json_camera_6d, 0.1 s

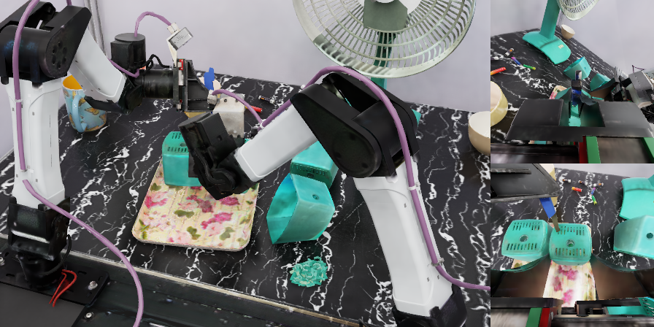R -33 -3 1057, 8 -29 95, 100 6 -7, 82. L -52 -119 1081, 100 1 9, 8 19 -98, 11. Camera 714, 0 -79 -61
{"right": {"position": [-0.033, -0.003, 1.057], "rotation": [0.035, -0.956, -0.291, 0.996, 0.058, -0.069], "gripper": 0.082}, "left": {"position": [-0.052, -0.119, 1.081], "rotation": [0.029, -0.981, -0.191, 0.082, 0.193, -0.978], "gripper": 0.011}}

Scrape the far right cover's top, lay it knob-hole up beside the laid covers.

{"right": {"position": [-0.030, -0.004, 1.057], "rotation": [0.032, -0.957, -0.287, 0.995, 0.059, -0.084], "gripper": 0.041}, "left": {"position": [-0.061, -0.090, 1.082], "rotation": [0.063, -0.995, -0.080, 0.083, 0.085, -0.993], "gripper": 0.000}}
